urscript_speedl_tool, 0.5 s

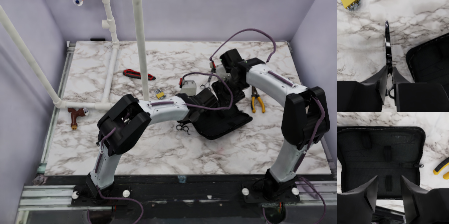R 247 850 531, -12 97 21, 88 1 47, 43. L 72 893 501, -9 78 62, 99 5 9, 11. Camera 942, 1 86 50, 100 -1 0

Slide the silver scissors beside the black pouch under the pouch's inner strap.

speedl(in_tool([0.000, 0.001, -0.001, 0.00, 0.00, 0.01]), a=5) # right
rq_move(134) # right
speedl(in_tool([-0.014, -0.002, -0.023, -0.47, 0.00, 0.56]), a=5) # left
rq_move(240) # left
